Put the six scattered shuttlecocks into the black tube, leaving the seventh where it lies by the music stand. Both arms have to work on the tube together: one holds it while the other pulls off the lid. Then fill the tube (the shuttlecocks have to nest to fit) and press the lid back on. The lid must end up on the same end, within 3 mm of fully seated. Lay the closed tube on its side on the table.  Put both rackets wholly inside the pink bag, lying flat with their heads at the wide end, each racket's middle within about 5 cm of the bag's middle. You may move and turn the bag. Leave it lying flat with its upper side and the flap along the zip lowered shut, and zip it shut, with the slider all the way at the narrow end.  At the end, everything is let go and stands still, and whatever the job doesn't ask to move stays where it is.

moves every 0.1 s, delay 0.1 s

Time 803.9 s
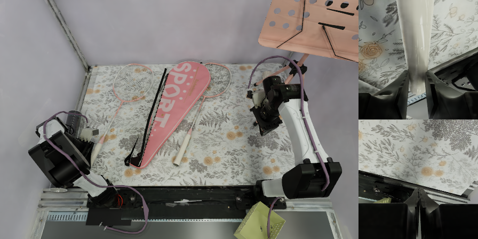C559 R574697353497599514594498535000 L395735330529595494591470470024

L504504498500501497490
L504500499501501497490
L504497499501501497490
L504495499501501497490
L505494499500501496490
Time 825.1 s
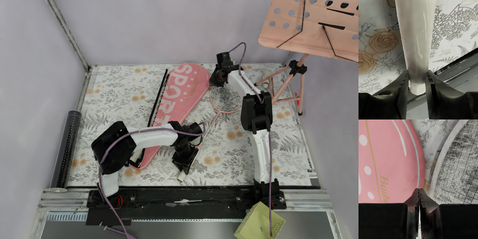C559 R536733446485581557587538469000 L501741326524595481582470452024

R512459471497496496500 L503500502
R513473462494495495500 L503500502
R511494452491493493500 L503500502
R509512446488492491500 L503500501
R508524442487491490500 L503499502
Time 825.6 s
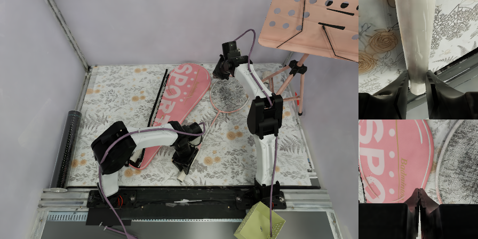C559 R538712437484579559589537474000 L501741326525595481582469452024

R506525442487490490500 L502500501
R505520443489489490500 L501500501
R502515445491489491500
R502513445491489490500
R504514444491489490500
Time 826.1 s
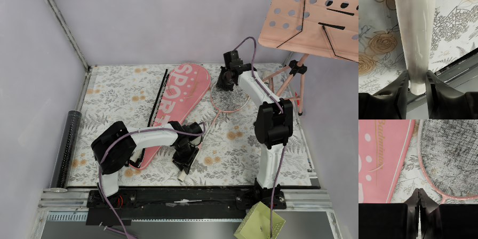C559 R540714418485585550594527482000 L501741327525595482582469452024

R506516445490489489500
R510517443489489489500
R513516443489489488500
R515516443488490488500
R518514443488489488500 L501496500501500499490
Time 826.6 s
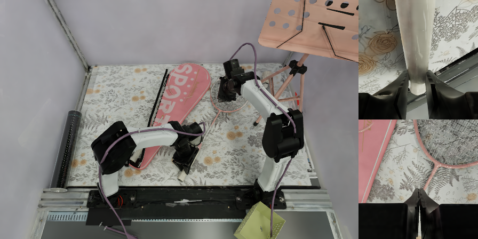C559 R540712402485588546598521492000 L501741327525595482582469452024

R520512443488489488500 L501492499502500498490
R523512443487489488500 L502488499503500498490
R526510444486488488500 L502481499504499498490
R528509445486488488500 L502477497503499498490
R530509445485488488500 L501475496
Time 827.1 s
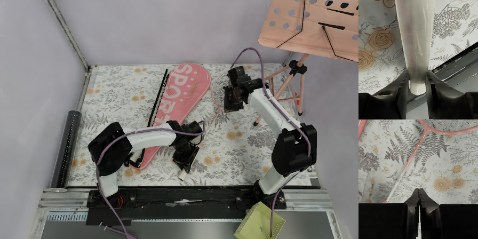C559 R546708385487591540599512505000 L503737327528595485581468450024

R532508445484487488500 L499472497501499500490
R536506448484488489500 L496471498501499501490
R538505450484488489500 L493470498
R539504450483488490500 L486470500500499502490
R538503450482487491500 L481470502
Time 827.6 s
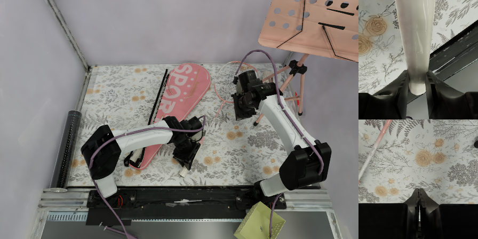C559 R555702373491593535599503515000 L504727328531594488580468449024

R538502451482487492500 L476471504500499502490
R536500452482487493500 L470472508
R535497453482486494500 L467473511
R533494455483486494500 L465475511499501502490
R523497466485488496500 L460479510499502503490
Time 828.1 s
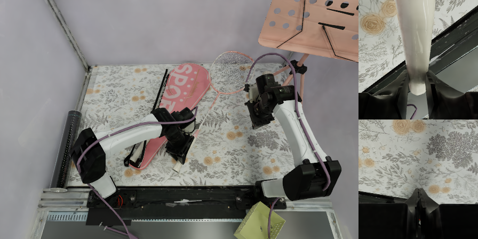C559 R571697359497597525596496527000 L495715332532594491580468450024

R512501476487491498500 L455483509498503502490
R503506483488494499500 L455487507497503502490
R500508488489496500500 L453492506497503502490
R500508490490498500500 L452497504496503502490
R500508492491498500500 L450502502495504502490
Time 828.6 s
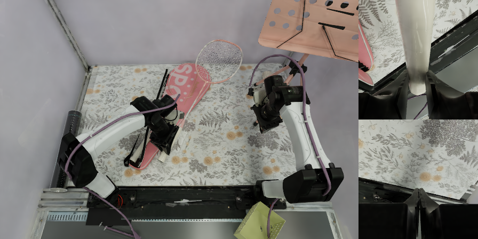C559 R574695354497598521594495534000 L480709339531595495581470449024

R500508493492499500500 L462504497494504502490
R500507496494499500500 L463505495494504501490
R500504498496500500500 L463505494494504500490
R500502499 L456505496494503500490
L465504495494502500490
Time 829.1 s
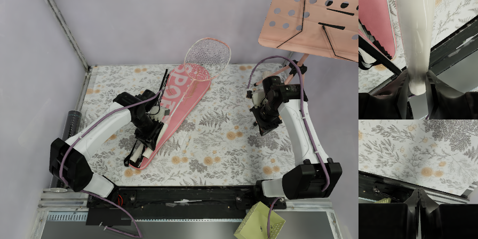C559 R574698352497599514594498535000 L464709343530595494582471450024

L466504493494503500490
L464504491494503500490
L456504491493502499490
L465503491493501499490
L467504489493503499490
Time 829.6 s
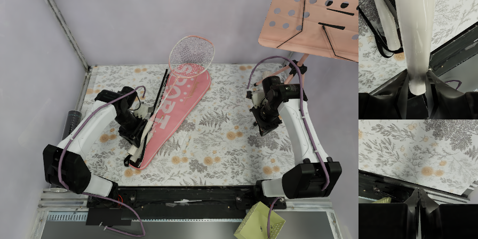C559 R574698352497599514594498535000 L448708346529596496583472452024

L467504487493504499490
L459504488493503498490
L467504488493501498490
L468504486494502498490
L468504485494503498490
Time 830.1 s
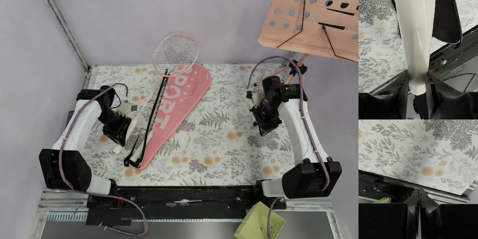C559 R574698352497599514594498535000 L435709347529596496584472453024

L460504485493502498490
L469503486493501498490
L470504485493502498490
L469505485493503497490
L465506485493501497490
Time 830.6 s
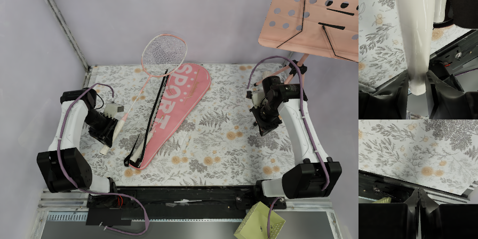C559 R574698352497599514594498535000 L421709345529596498584474453024

L460510482492498497490
L463512480493499496490
L471512480493500496490
L475516474494499495490
L477521470493498494490
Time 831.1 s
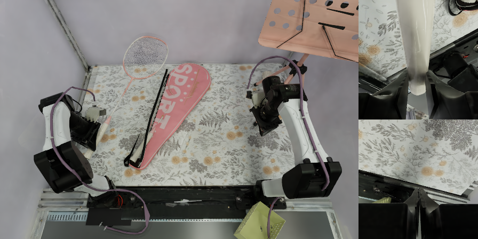C559 R574698352497599514594498535000 L404711342527596500588475458024

L484521472493498493490
L483523473495498494490
L484526474496498494490
L491523478496499494490
L494527481495498494490
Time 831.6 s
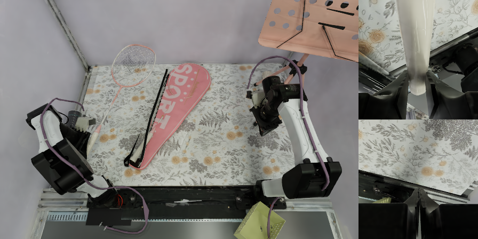C559 R574698352497599514594498535000 L395717334528596500590474464024

L499529487495500494490
L503528488494500493490
L505528490494500494490
L506525493495499494490
L509524493495499494490
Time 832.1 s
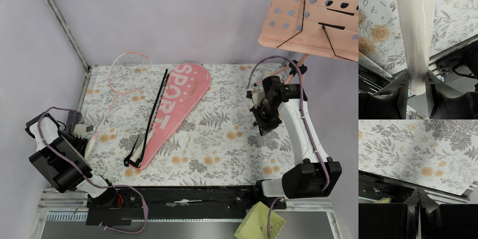C559 R574698353497599514594498535000 L392725331527596499590475465024

L510522493495499493490
L510517492495499493490
L511515492495499493490
L511515491494499493490
L513516490494499492490
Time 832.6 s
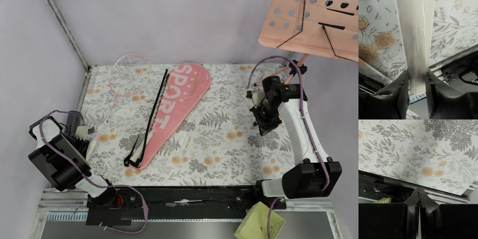C559 R574698353497599514594498535000 L391730332526597499590476465024

L513517490494499492490
L513516490494499492490
L513513490494499492490
L513510490494499492490
L514508490494499492490
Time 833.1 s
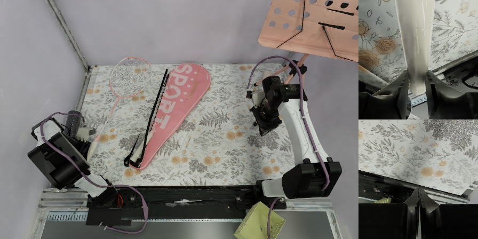C559 R574698353497599514594498535000 L391733332526597499590476465024

L514508489494499492490
L515507489494499492490
L514506490495499493490
L511502493497499495490
L508499496498499496490
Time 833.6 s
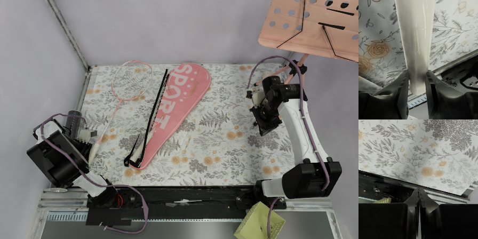C559 R574698353497599514594498535000 L392735330529596495589471466024

L506498498499499497490
L505499499
L503499501
hold
hold
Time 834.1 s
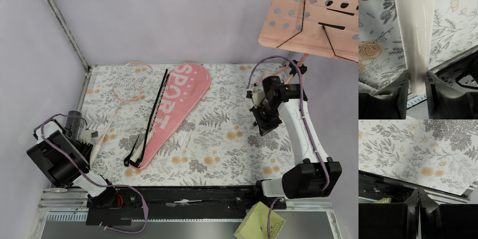C559 R574698353497599514594498535000 L394735329532595494589468467024

hold
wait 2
L497502499499502502490
L496505498497503503490
L495507497496505504490
L494509496495505505490
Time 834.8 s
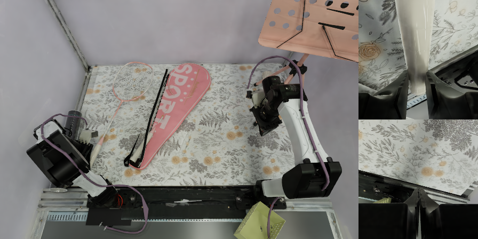C559 R574698353497599514594498535000 L395735329532594493588467467024

L493510496495506506490
L493510496495506506490
L493508497496505506490
L492506495496504506490
L492504494496503505490
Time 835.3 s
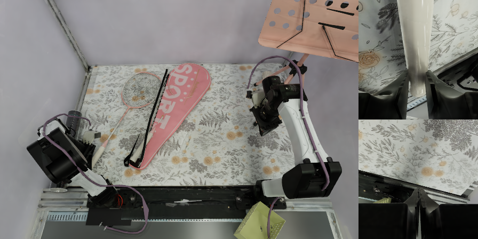C559 R574698353497599514594498535000 L395738329532594490587467464024

L492503494496502505490
L492503494497502505490
L492502494497502505490
L493502495497502505490
L494501496498502504490
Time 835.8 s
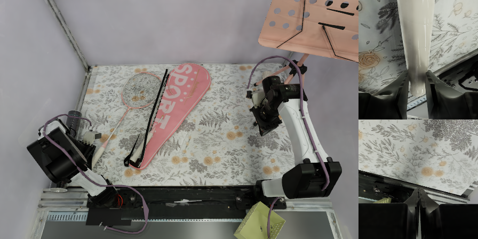C559 R574698353497599514594498535000 L395738328530595488587468464023

L496500498498501503490
L497500498
L498499500
hold
hold
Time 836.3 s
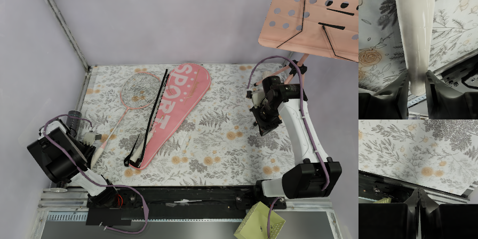C559 R574698353497599514594498535000 L394739327527595486588469463023

hold
L500500500500502498490
L500500499499504496490
L500499499498505494490
L500499499498507493490
L500497499498508493490
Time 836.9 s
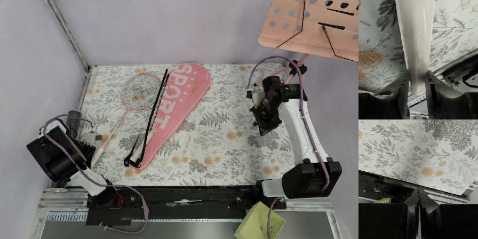C559 R574698353497599514594498535000 L393740327528594484586467462024

L502496499499509494490
L504496499499510494490
L506496499499511494490
L507496500500512494490
L508495502500513495490
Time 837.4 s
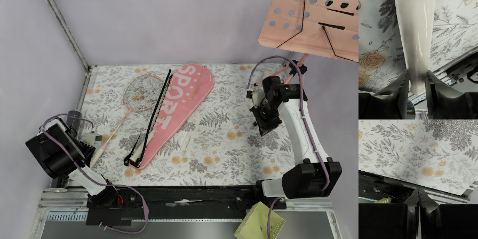C559 R574698353497599514594498535000 L392740327529594481584466458023

L510495504500513495490
L512495506500512494490
L516496508500511494490
L519496510500511494490
L522496510500509494490
